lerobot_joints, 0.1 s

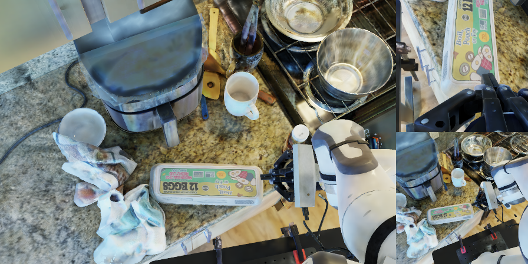R joints -9 -9 -26 -161 52 126 21, 331 -46 93, 25 66 -71, 97 -19 16, 1. Camera 78 173 1284, 32 -6 -95, -18 -98 0
{"j1.pos": -8.7, "j2.pos": -9.1, "j3.pos": -25.9, "j4.pos": -161.0, "j5.pos": 51.6, "j6.pos": 126.0, "j7.pos": 21.1, "grip.pos": 1}

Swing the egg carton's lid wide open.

{"j1.pos": -11.4, "j2.pos": 1.7, "j3.pos": -30.3, "j4.pos": -156.3, "j5.pos": 58.9, "j6.pos": 116.9, "j7.pos": 19.2, "grip.pos": 2}
